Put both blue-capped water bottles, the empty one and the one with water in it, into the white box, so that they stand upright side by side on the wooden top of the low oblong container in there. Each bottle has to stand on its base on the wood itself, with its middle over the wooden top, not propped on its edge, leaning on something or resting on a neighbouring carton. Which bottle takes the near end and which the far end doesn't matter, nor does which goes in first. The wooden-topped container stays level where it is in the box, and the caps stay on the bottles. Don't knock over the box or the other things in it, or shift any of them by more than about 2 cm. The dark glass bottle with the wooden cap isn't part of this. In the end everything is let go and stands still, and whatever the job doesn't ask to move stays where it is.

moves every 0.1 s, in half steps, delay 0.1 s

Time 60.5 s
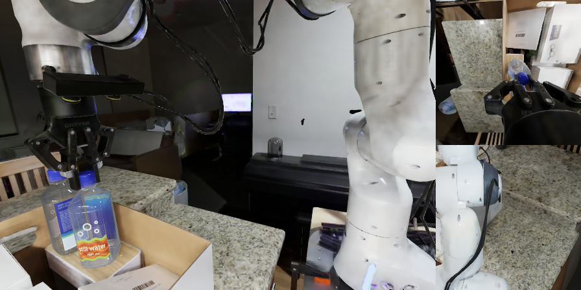C514 R439538340502600499451501413030e555449355

R496510502502500504525
R496510502502500506525
R498508500502500504525
R502508502502500502518
R506508504502500500509
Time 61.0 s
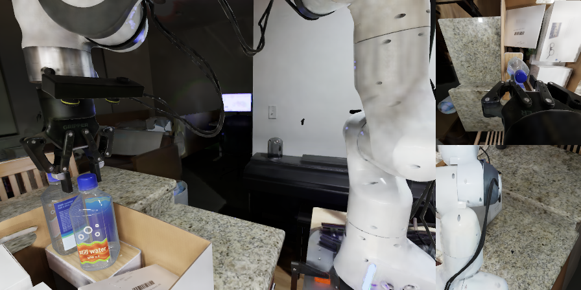C514 R438539340500600499451499413050e555449355

R508506504
R506502504
R504498504
R504496502
R502496502
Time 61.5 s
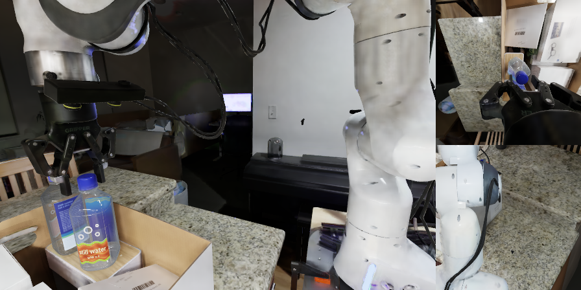C514 R439540340500600500451500413056e556448355

hold
hold
hold
R500482500500500500533
R500460500500500500533
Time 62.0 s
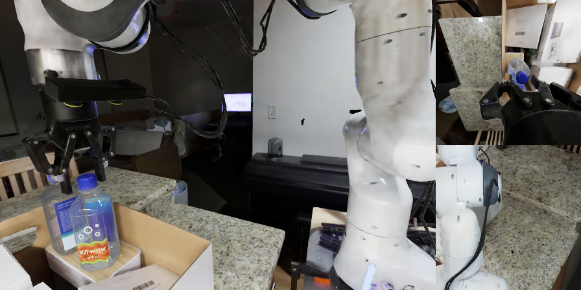C514 R439540340500600500451500413057e556448355

R486426510500500500531
R471396517500500498522
R453386526500500496513
R439388532498498496505
R449428524498498494500
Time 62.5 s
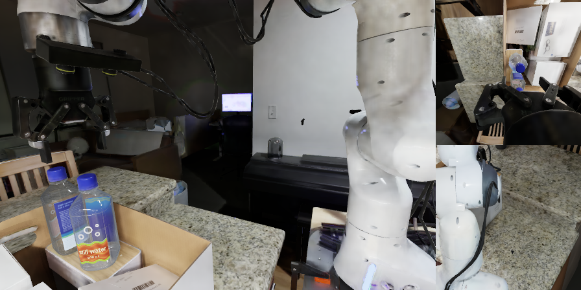C514 R436525343497600501449500414089e557448355

R460468513496496492500
R472498505496494492500
R480508501496494492500
R486508500498494492500
R488504500498494492500
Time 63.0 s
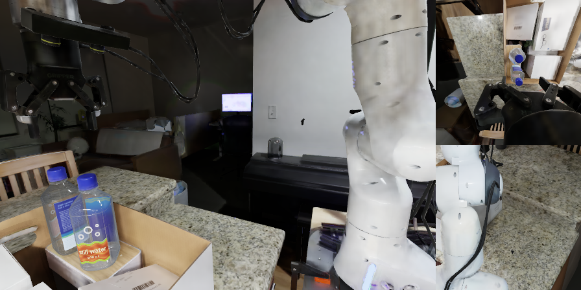C514 R432518345497600501449500414089e553449356

R486498500498494496500
R486494498
R492492496
R498492496
R502494498
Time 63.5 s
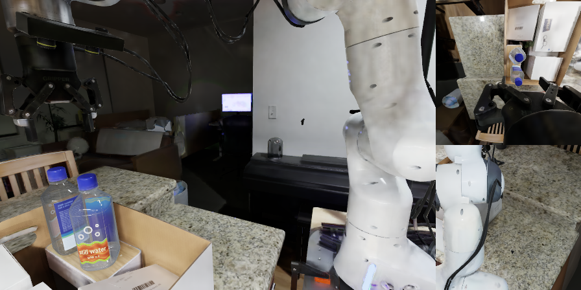C514 R430519345500600500451500413089e550451357

R502496500
hold
R504502502
R504502502
R504502502
R504502502
R504502500
R504502500
R504502500
R504502500
R504502500
hold
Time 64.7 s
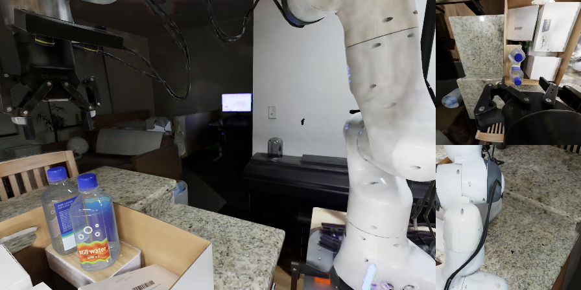C514 R430519345500600500451500413089e550451357

hold
hold
hold
hold
hold
hold
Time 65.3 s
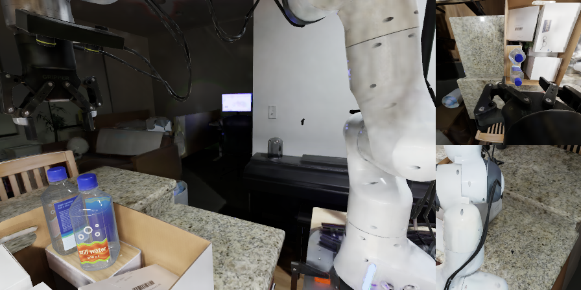C514 R430519345500600500451500413089e550451357

hold
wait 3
R496500500
hold
hold
hold
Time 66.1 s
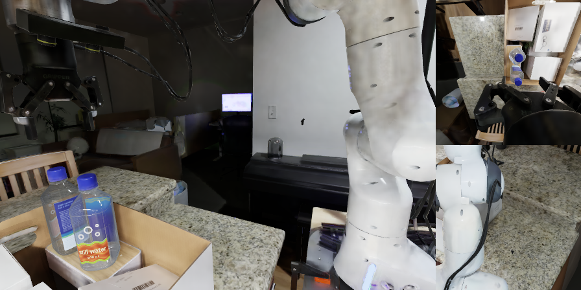C514 R430519345500600500451500413089e550451357

hold
hold
hold
hold
hold
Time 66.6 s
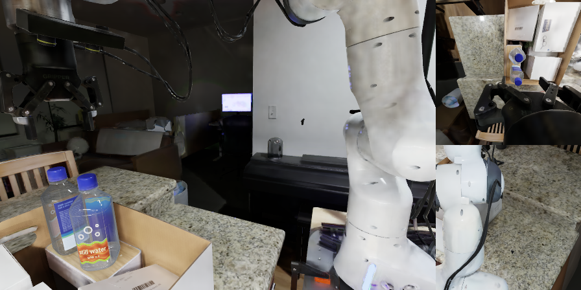C514 R430518345500600500451500413089e550451357

done
